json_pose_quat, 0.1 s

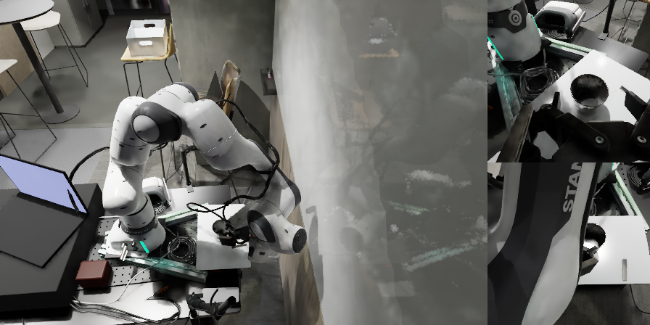R 323 -43 166, -59 57 -57, 72 69 -4, 89. Camera 341 -699 1103, 4 73 -69, 100 -6 0
{"arm": {"position": [0.323, -0.043, 0.166], "rotation": [0.433, -0.355, -0.812, -0.164], "gripper": 0.089}}

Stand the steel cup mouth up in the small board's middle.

{"arm": {"position": [0.323, -0.037, 0.177], "rotation": [0.438, -0.354, -0.809, -0.165]}}
